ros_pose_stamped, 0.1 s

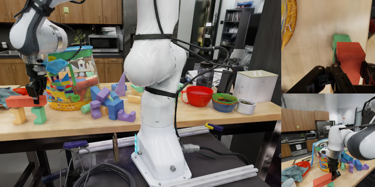R 302 421 111, 3 14 -99, -97 23 0, 32. Camera -494 203 421, 89 -26 -37, -28 -96 0
pose: {position: {x: 0.3019, y: 0.4210, z: 0.1107}, orientation: {x: -0.618, y: 0.783, z: 0.045, w: 0.055}}
gripper: {position: 0.0321}

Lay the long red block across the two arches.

pose: {position: {x: 0.3076, y: 0.4291, z: 0.1036}, orientation: {x: -0.610, y: 0.789, z: 0.042, w: 0.055}}
gripper: {position: 0.0000}
